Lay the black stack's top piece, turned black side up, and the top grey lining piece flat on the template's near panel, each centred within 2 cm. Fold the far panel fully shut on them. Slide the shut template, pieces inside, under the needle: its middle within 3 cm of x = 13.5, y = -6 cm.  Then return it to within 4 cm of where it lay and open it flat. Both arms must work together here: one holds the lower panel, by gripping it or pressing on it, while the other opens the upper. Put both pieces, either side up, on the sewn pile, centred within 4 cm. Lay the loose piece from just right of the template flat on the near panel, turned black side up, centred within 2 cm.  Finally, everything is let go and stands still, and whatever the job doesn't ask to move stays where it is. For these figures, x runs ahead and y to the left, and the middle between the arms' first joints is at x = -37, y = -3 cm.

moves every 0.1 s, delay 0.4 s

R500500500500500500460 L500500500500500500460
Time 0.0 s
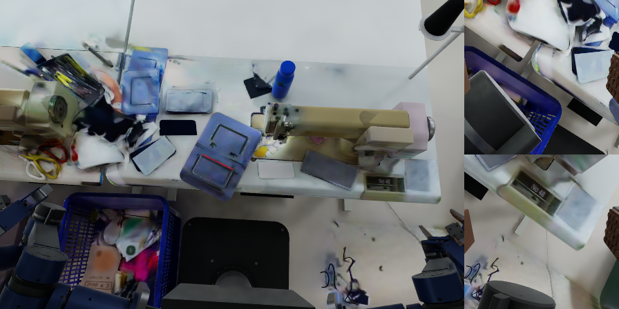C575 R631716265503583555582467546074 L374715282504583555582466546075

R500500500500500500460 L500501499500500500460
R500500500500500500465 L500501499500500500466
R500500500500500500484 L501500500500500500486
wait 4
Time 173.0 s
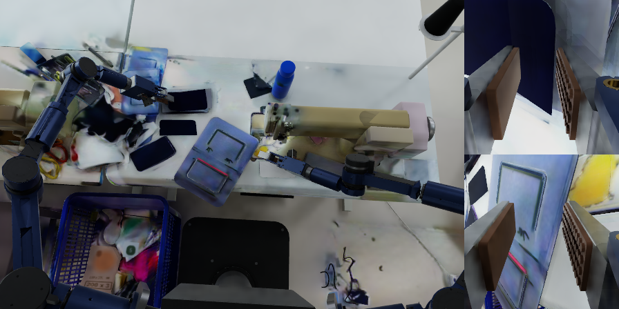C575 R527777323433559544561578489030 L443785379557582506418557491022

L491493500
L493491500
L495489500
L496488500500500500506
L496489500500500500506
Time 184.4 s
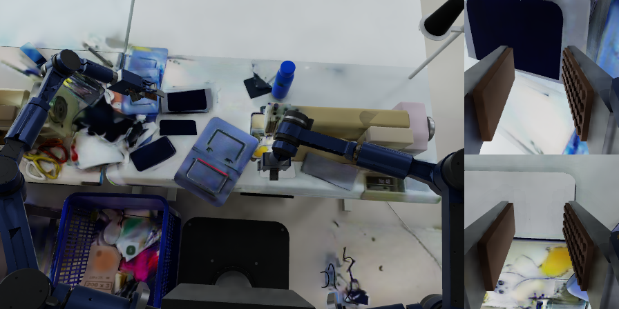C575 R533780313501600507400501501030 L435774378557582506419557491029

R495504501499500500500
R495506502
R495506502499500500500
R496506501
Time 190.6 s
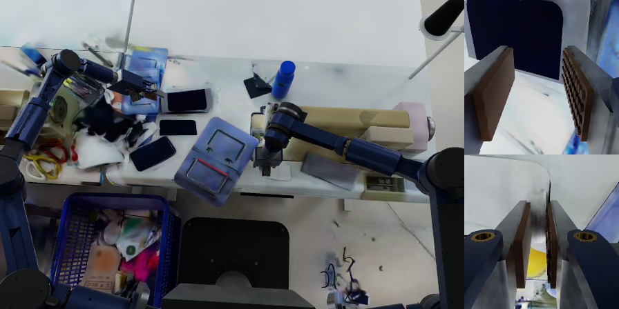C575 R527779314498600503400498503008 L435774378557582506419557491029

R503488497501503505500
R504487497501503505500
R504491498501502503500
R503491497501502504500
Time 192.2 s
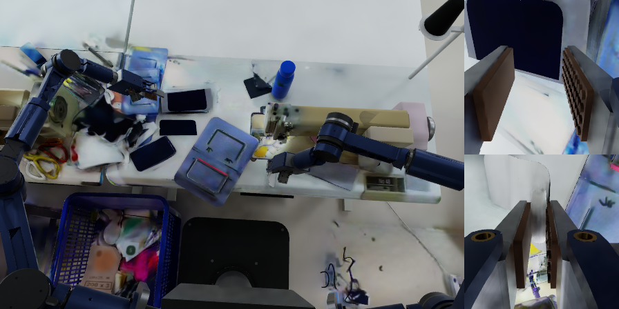C575 R532761307472595510406471516008 L435774378557582506419557491029

R506489495501503505500
R505491496501503504500
R502495499
hold
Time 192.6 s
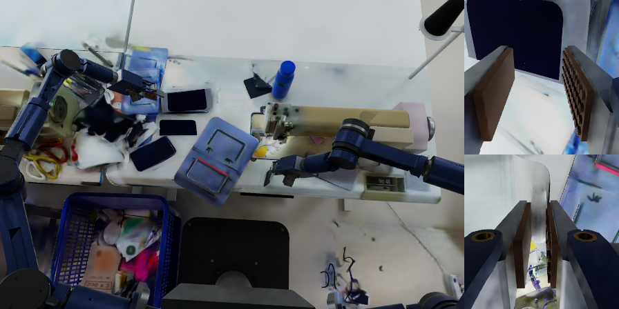C575 R534757305465593513409463519008 L435774378557582506419557491029

hold
hold
hold
hold
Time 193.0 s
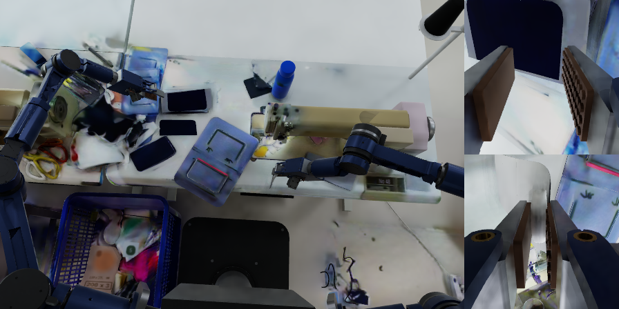C575 R535754304461591515412459522008 L435774378557582506419557491029

R493501501500500501500
R474502503502502503500
R453503502503504505500
R440502498503503506500
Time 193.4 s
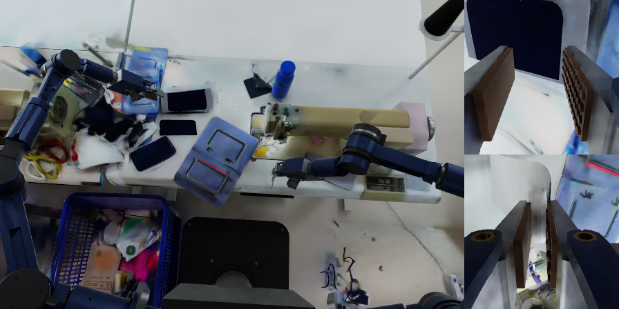C575 R535754304461591515412458522008 L435774378557582506419557491029

R442502494502502506500
R460501492501500505500
R484500495
R497500499
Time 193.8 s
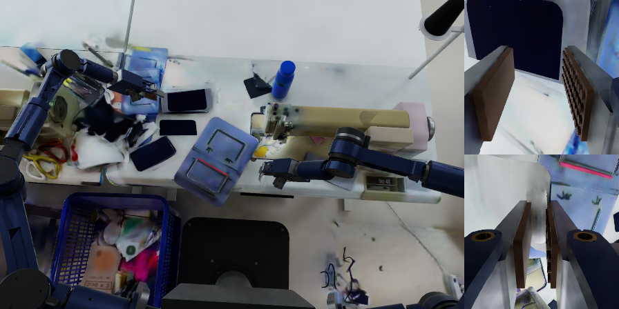C575 R522755305457588520416453525008 L435774378557582506419557491029

hold
hold
hold
R494500503
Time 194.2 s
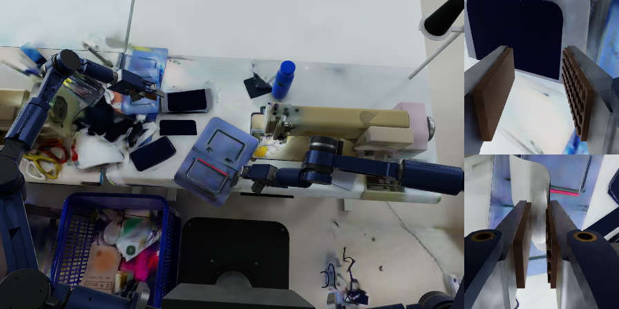C575 R508755302452585521418448525008 L435774378557582506419557491029

R478501513501501503500
R458501522501502506500
R442502528501502507500
R431503528501502508500
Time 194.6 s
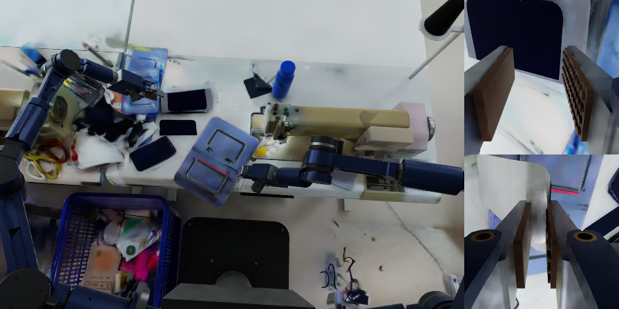C575 R508755303452585521419448525008 L435774378557582506419557491029

R426503525501503509500
R428504519501503509500
R436504513501502507500
R450503507501501506500
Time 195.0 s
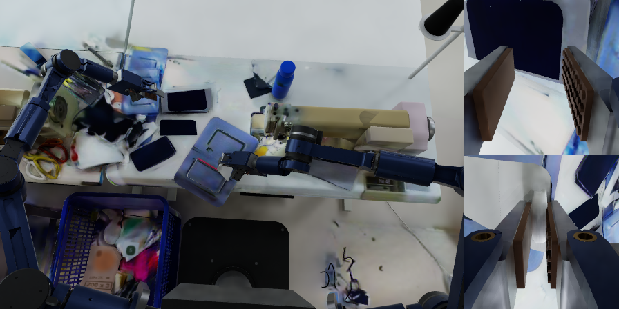C575 R489755314445580525425440527008 L435774378557582506419557491029

R469502502501500504500
R488502499
R498501499
hold
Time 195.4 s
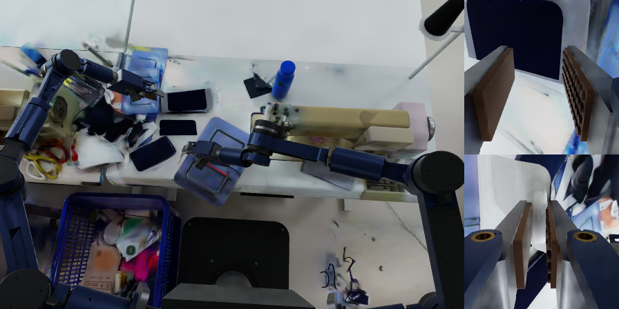C575 R461755323437572529434431529008 L435774378557582506419557491029

hold
hold
hold
hold
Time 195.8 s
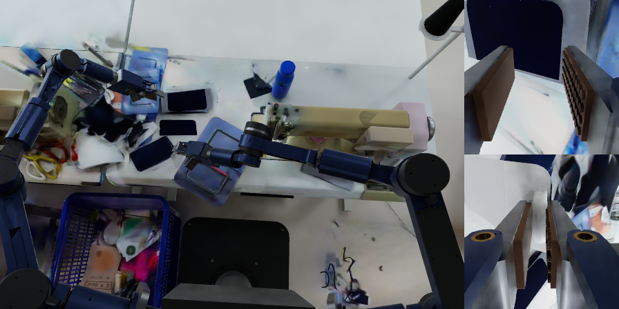C575 R455756323435571529435429528008 L435774378557582506419557491029

hold
hold
hold
hold
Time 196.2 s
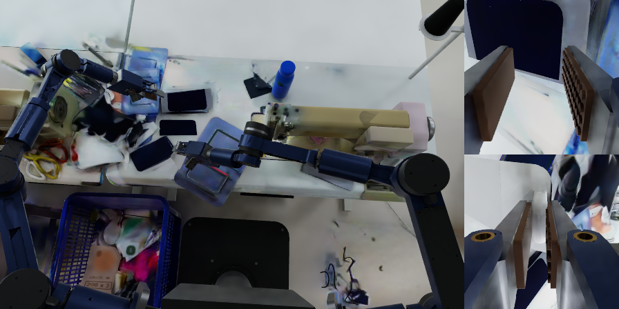C575 R455756323435571529435429529008 L435774378557582506419557491029

hold
hold
hold
hold
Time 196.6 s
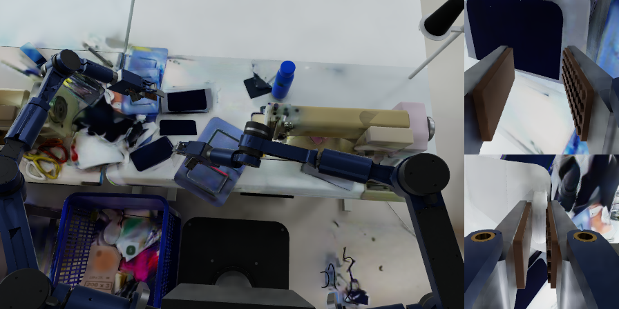C575 R455756323435571529435429529008 L435774378557582506419557491029

hold
hold
hold
hold
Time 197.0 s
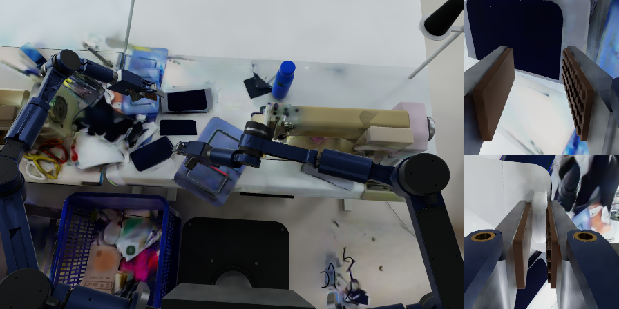C575 R455756323435571529435429529008 L435774378557582506419557491029

hold
hold
hold
hold
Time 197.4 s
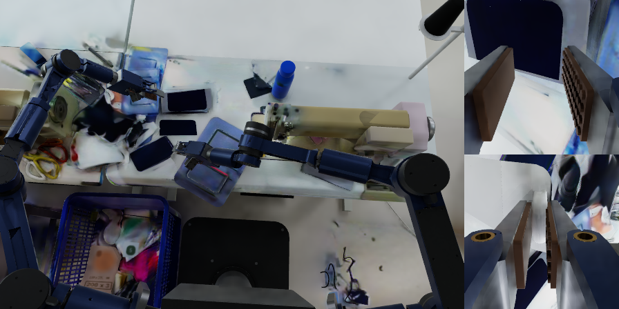C575 R455756323435571529435429529008 L435774378557582506419557491029

hold
hold
hold
hold
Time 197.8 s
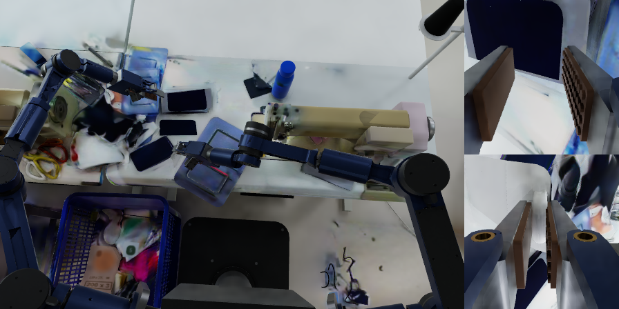C575 R455756323435571529435429529008 L435774378557582506419557491029

hold
hold
hold
hold
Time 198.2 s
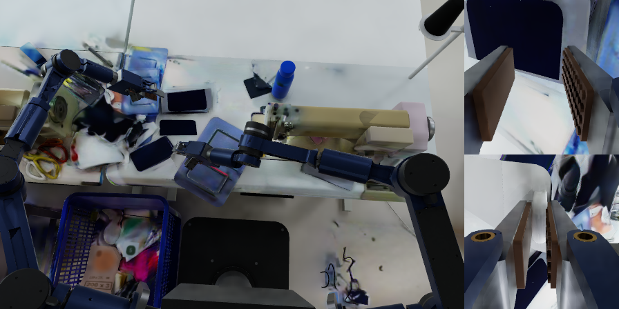C575 R455756323435571529435429529008 L435774378557582506419557491029

hold
hold
hold
hold
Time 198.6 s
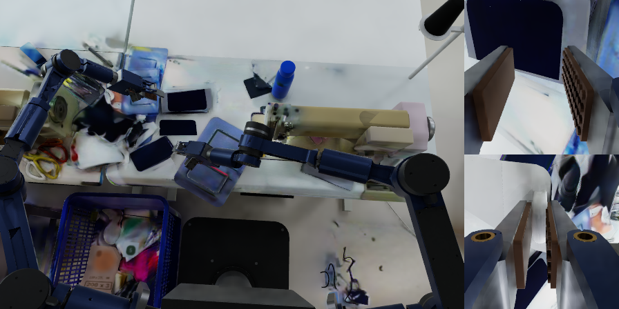C575 R455756323435571529435429529008 L435774378557582506419557491029

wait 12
R503503498
R507506495
R509507494500501500500
R510507494
R509507494
R509507495500501500500
R509507494
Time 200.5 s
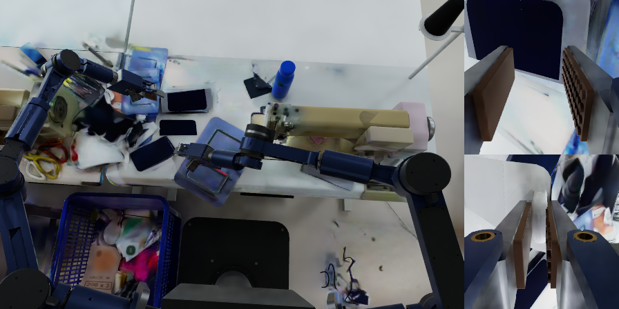C575 R457758321435571529435429529008 L435774378557582506419557491029

R509507494
R509508494500501499500
R510508494
R509507494
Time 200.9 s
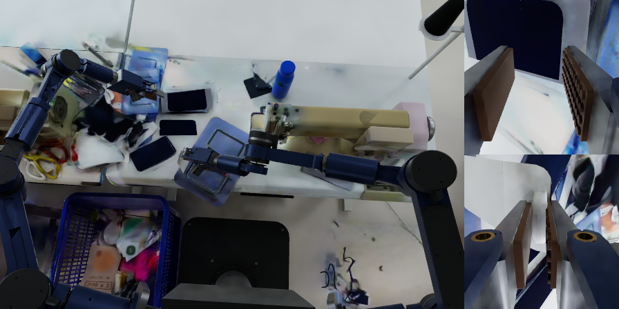C575 R461761319436571530436429529008 L435774378557582506419557491029

R509508495499501500500
R509508495
R509508494500501499500
R509508494
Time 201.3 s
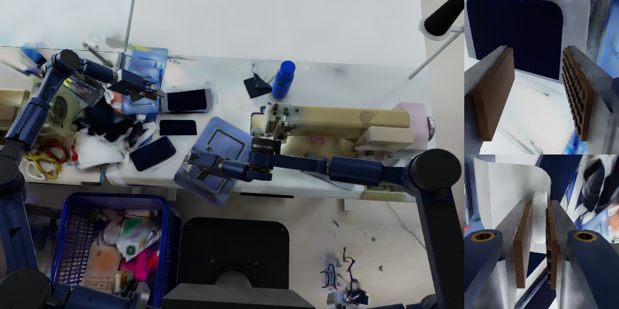C575 R464763316436571531436429530008 L435774378557582506419557491029

R508507494
R509508495499501499500
R509508494
R509507494
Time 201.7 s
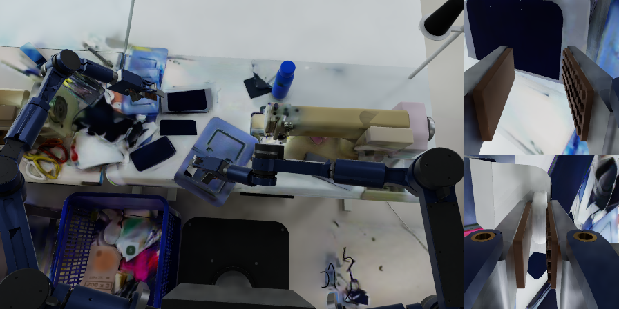C575 R468767314437571531436430531008 L435774378557582506419557491029

R509508494500501499500
R509508494
R509508494
R509508495499501499500
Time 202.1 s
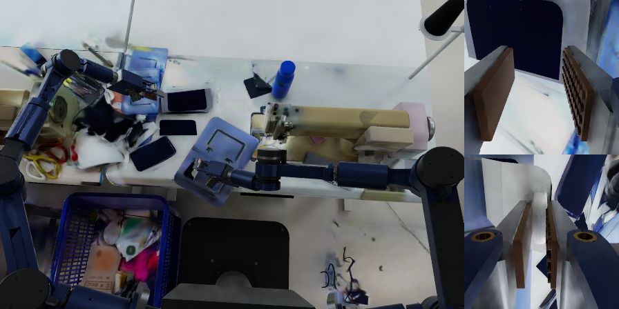C575 R472770311438572531436431533008 L435774378557582506419557491029

R509508494
R508508494
R509508494500501499500
R509508494
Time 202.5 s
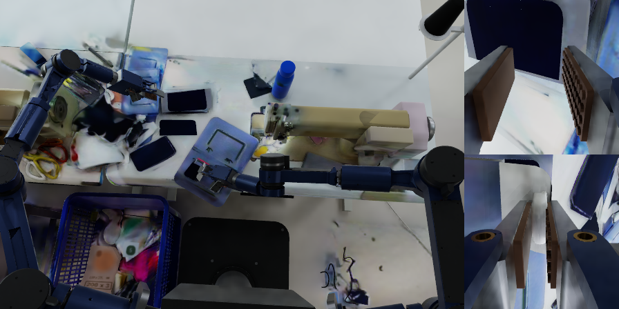C575 R475773309439573532435432534008 L435774378557582506419557491029

R509508494
R509508494499500499500
R509508494
R509507495500501499500
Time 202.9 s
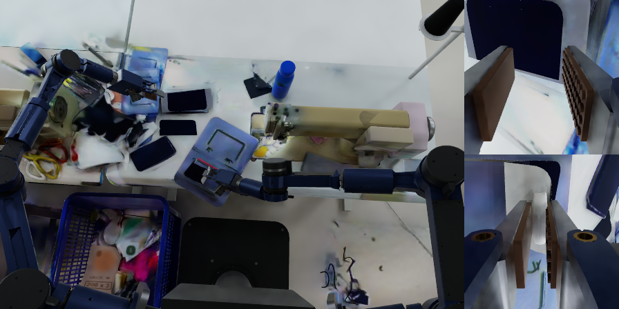C575 R479777307441574532435433535008 L435774378557582506419557491029

R509508495
R508508494500501499500
R509508494
R509508494499501499500
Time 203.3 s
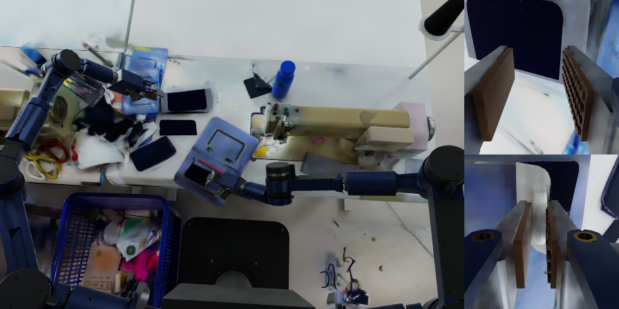C575 R483780304442575532434434536008 L435774378557582506419557491029

R509508494
R508508494
R508508494
R505504497500501499515
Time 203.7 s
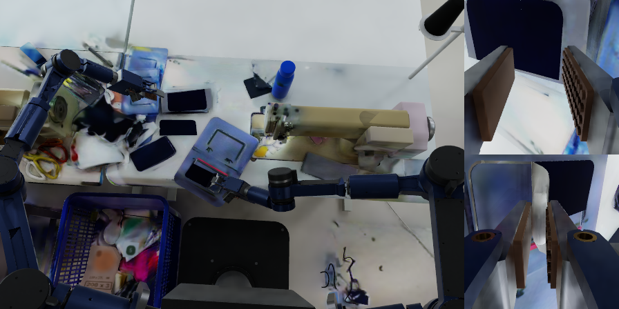C575 R486783302443575533434434536008 L435774378557582506419557491029

R502501499500501499515
R500500500500500500512
hold
hold
